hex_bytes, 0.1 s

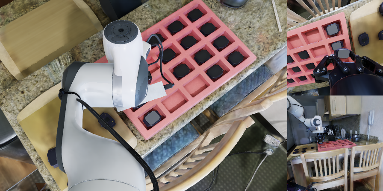R -41 772 300, 0 100 -1, -94 0 -33, 61. Camera 848, 0 94 35, 100 0 0

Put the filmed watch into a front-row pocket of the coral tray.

80573D8017FB80E7836EB
